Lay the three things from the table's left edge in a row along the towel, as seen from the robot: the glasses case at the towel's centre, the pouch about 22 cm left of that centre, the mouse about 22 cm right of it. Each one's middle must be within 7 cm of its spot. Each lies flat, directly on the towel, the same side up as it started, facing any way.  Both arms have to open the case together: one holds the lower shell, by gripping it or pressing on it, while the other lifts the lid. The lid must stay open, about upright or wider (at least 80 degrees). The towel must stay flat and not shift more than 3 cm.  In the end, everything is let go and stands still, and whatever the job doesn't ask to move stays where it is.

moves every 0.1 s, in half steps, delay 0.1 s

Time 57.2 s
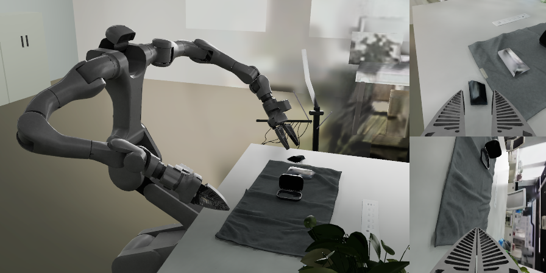C521 R520682564587548491548412495000e361622569 L605690723543576452426500433063e498576778 E500530

L497506503
L497506503
L497506503
L497504503
L499504503
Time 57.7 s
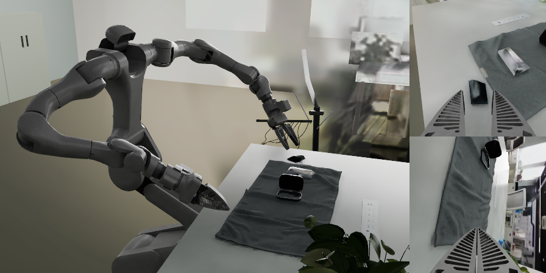C521 R520682564587548491548412495000e361622569 L605690723543576452426500433063e498576777 E500530

hold
hold
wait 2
L503504497
L504508494
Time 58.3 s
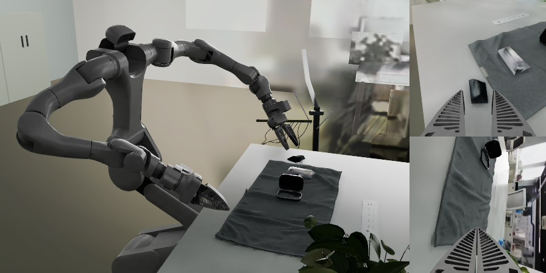C521 R520682564587548491548412495000e361622569 L605690723543576452425500433063e498576777 E500530

L503510492
L506510493
L508510493500498500500
L508512493
